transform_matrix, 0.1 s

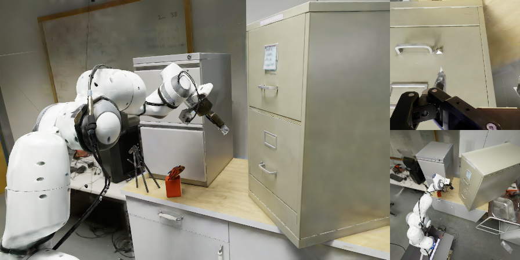R 743 -75 360, 43 -47 -77, 73 69 -1, 83. Camera -177 -528 627, 81 53 -25, 53 -84 -6
matrix: -0.532 0.727 0.434 0.743 0.553 0.687 -0.472 -0.075 -0.641 -0.011 -0.767 0.360; gripper: 0.083

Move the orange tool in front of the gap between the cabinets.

matrix: -0.571 0.755 0.322 0.722 0.655 0.655 -0.376 -0.008 -0.495 -0.004 -0.869 0.325
